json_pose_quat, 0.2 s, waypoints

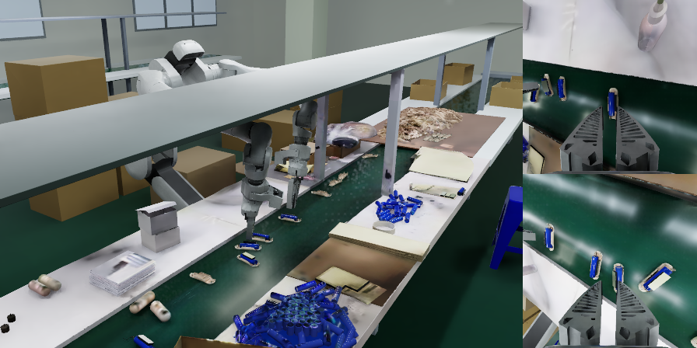R 488 -242 62, -26 23 -94, 40 -86 -32, 33. L 488 39 65, 4 -31 -95, -16 94 -31, 30. Camera 1361 -1474 828, -52 78 -34, 83 56 0
{"right": {"position": [0.488, -0.242, 0.062], "rotation": [0.143, -0.958, -0.226, 0.102], "gripper": 0.033}, "left": {"position": [0.488, 0.039, 0.065], "rotation": [0.005, -0.084, 0.984, -0.157], "gripper": 0.030}}

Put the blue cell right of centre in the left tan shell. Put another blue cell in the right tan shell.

{"right": {"position": [0.495, -0.247, 0.084], "rotation": [0.180, -0.955, -0.228, 0.057], "gripper": 0.035}, "left": {"position": [0.508, 0.051, 0.084], "rotation": [0.000, -0.085, 0.972, -0.221], "gripper": 0.033}}
